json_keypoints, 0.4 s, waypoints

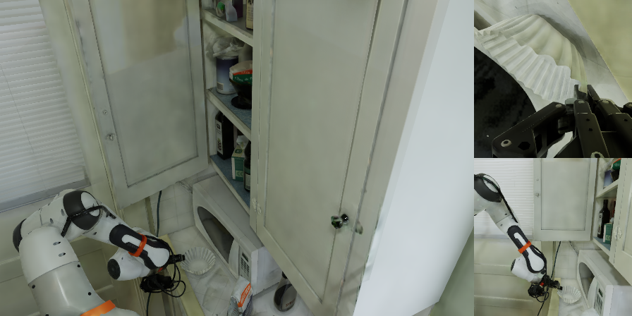R 606 154 48, 79 -26 -56, -7 86 -50, 7. Camera -285 -455 1235, 77 32 -55, 38 -93 0
{"arm": {"points": [511.7, 185.5, 115.7, 607.0, 142.8, 55.2, 605.0, 165.9, 41.7]}}

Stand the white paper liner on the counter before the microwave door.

{"arm": {"points": [510.0, 184.3, 115.9, 604.9, 144.3, 53.5, 603.4, 161.4, 43.4]}}
